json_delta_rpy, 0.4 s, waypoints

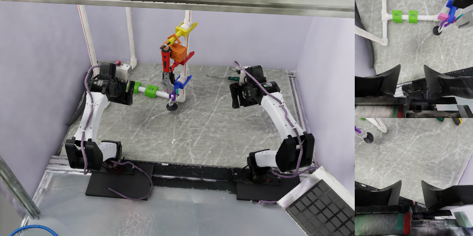R 228 -219 221, 65 26 -71, 36 -93 0, 61. L 201 277 232, 70 -16 -69, -23 -97 -1, 69. Camera -740 -45 1165, 67 7 -74, 9 -100 -1

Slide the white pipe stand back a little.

{"right": {"position": {"x": 3.3, "y": 0.4, "z": 6.2}, "rotation": {"roll": 0.4, "pitch": -0.9, "yaw": -0.8}, "grip": 0.69}, "left": {"position": {"x": -0.1, "y": 0.2, "z": 0.1}, "rotation": {"roll": 0.0, "pitch": 0.1, "yaw": -0.1}}}
